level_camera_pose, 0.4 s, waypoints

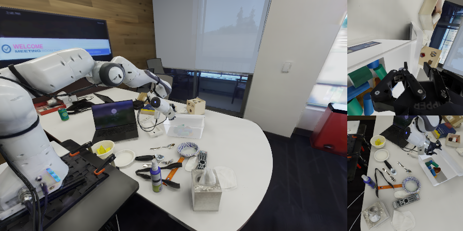R -2 528 1055, 34 61 72, 11 -78 61, 45. Camera 654, -1 46 89, 100 2 0
R500632514534561572511422561045

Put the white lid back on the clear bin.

R500632514533561572510422562002
